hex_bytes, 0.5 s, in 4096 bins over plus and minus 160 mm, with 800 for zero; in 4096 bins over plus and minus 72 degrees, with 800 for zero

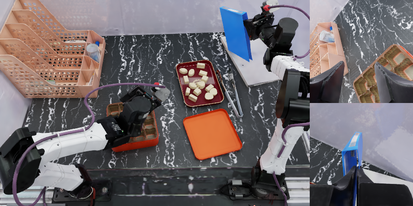R 333 681 797, -43 -3 90, 90 -10 42, 2. L -85 752 511, 14 28 95, 69 66 -30, 51. Camera 929, -2 85 53, 100 3 0

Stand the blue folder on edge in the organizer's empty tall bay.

74328D7DA7997FACECFFF9317997838AB87CABE753
